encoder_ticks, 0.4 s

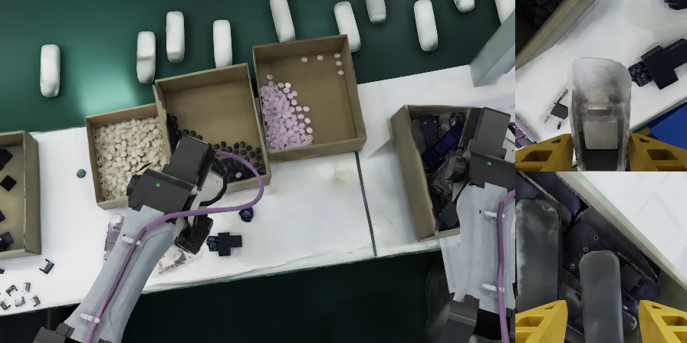R joints -26 100 75 -53 15 21, 304 -425 99, 6 -31 -95, -75 -64 16, 43. L joints -29 111 90 -70 0 10, 313 54 93, -2 2 -100, -63 -78 0, 31. Camera 149 -44 1107, 23 -4 -97, -15 -99 0
1755,3185,2896,1444,2218,2289,43,1716,3314,3070,1251,2046,2158,31

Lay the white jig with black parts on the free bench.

1754,3171,2941,1387,2218,2288,43,1823,3244,3060,1201,2044,2193,20
